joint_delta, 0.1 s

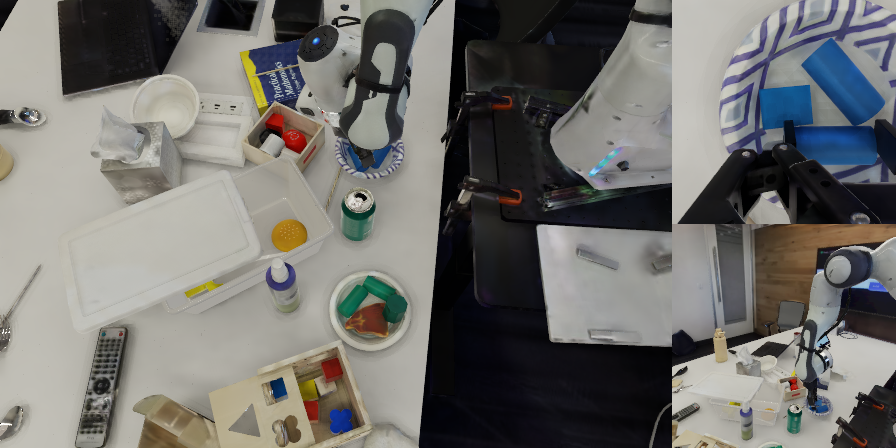R joints 9 47 -12 -132 8 163 -34, 399 -67 33, -25 -12 -96, -43 90 0, 59. Camera 410 547 894, 3 -45 -89, -100 -8 0

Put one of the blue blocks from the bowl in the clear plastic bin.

R515440484469493473500460
